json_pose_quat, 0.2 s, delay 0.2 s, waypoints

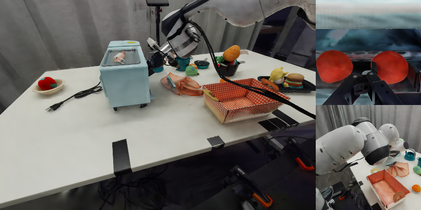R 774 233 82, 19 81 -56, 97 -23 0, 49. Camera 141 390 382, 73 -31 -61, -41 -91 -2
{"arm": {"position": [0.774, 0.233, 0.082], "rotation": [0.290, -0.694, -0.546, -0.369], "gripper": 0.049}}

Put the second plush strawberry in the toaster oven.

{"arm": {"position": [0.770, 0.234, 0.083], "rotation": [0.293, -0.691, -0.549, -0.369], "gripper": 0.010}}
